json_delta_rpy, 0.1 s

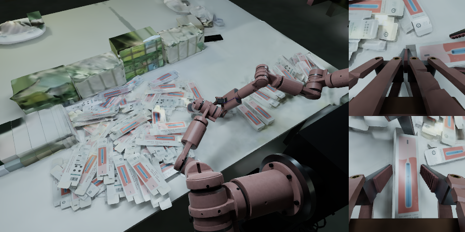R 508 -23 27, 43 37 -82, 86 -46 24, 58. L 563 59 19, 48 -32 -82, -57 -82 -1, 0. Camera -84 573 962, 55 -33 -77, -51 -86 0

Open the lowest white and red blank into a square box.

{"right": {"grip": 0.69}}
